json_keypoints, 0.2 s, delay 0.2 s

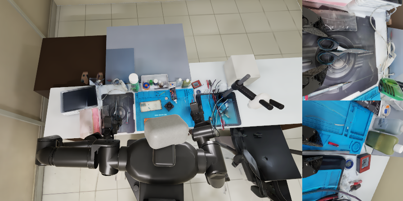R 396 -288 26, 72 -14 -68, 17 -91 37, 22. L 277 321 14, 71 3 -71, 4 -100 0, 64. Camera 13 52 1230, 32 0 -95, 3 -100 1
{"right": {"points": [309.0, -270.4, 107.7, 392.0, -268.6, 18.6, 399.1, -306.6, 34.1]}, "left": {"points": [192.1, 317.5, 98.3, 278.6, 278.7, 13.6, 275.5, 362.7, 13.7]}}

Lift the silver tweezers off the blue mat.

{"right": {"points": [322.6, -271.7, 101.3, 407.3, -280.2, 16.2, 410.7, -298.4, 23.7]}, "left": {"points": [192.1, 317.3, 96.5, 278.9, 272.3, 12.0, 275.4, 368.5, 11.9]}}
